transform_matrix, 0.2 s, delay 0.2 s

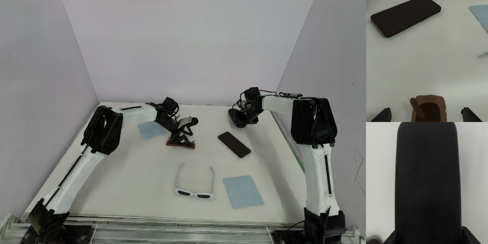R 552 -305 48, 46 8 -88, 17 -99 0, 60. L 418 -25 52, -13 -77 -62, -99 11 7, 76. Camera -172 9 674, 75 0 -66, 2 -100 2
right matrix: 0.871 0.170 0.461 0.552 0.149 -0.985 0.082 -0.305 0.469 -0.003 -0.883 0.048; gripper: 0.060
left matrix: -0.012 -0.991 -0.132 0.418 -0.625 0.110 -0.773 -0.025 0.780 0.073 -0.621 0.052; gripper: 0.076

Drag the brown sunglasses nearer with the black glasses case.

right matrix: 0.871 0.169 0.461 0.551 0.149 -0.986 0.080 -0.306 0.468 -0.001 -0.884 0.039; gripper: 0.020
left matrix: -0.029 -0.990 -0.138 0.416 -0.655 0.123 -0.745 -0.020 0.755 0.069 -0.652 0.042; gripper: 0.070
